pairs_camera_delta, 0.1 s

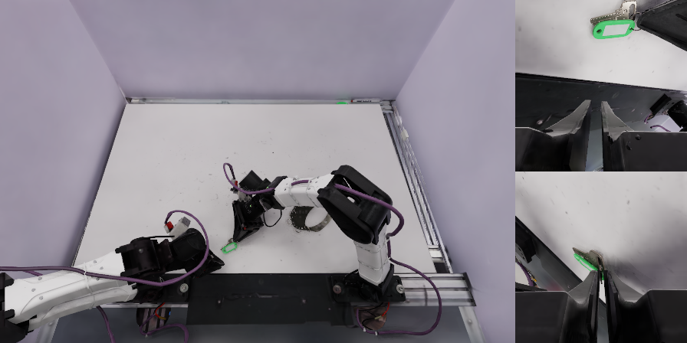R -65 205 850, -61 59 53, 72 13 68, 4. L -114 260 765, 43 19 88, 66 -73 -17, 13. Camera 854, 0 -52 -86

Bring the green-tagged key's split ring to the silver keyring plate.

R: position x=-4 y=+2 z=-3 rotation rx=+5.0 ry=+9.8 rz=-6.0 grip=-4 | L: position x=+0 y=+0 z=+0 rotation rx=+0.1 ry=+0.0 rz=+0.0 grip=-1
